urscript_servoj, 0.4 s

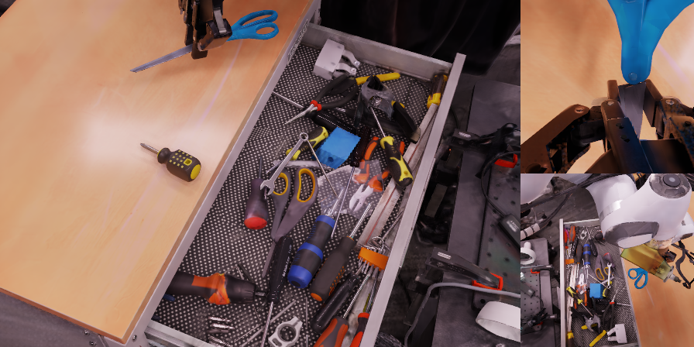R joints -20 14 21 -121 -1 145 -45, 620 12 81, 20 7 -98, -70 70 -9, 20. Camera 313 591 713, 19 -53 -83, -94 -34 0
servoj([-0.3524, 0.2426, 0.3608, -2.1205, -0.0179, 2.5385, -0.7838])
rq_move(194)

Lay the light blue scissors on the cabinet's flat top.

servoj([-0.3641, 0.4077, 0.3245, -1.9253, -0.0599, 2.5251, -0.8399])
rq_move(254)
